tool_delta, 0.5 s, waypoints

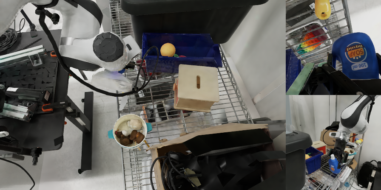R -110 632 461, -8 87 48, -98 -17 14, 71. Camera 713, -1 89 45, 100 1 0

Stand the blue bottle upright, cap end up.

R498471525497479497459
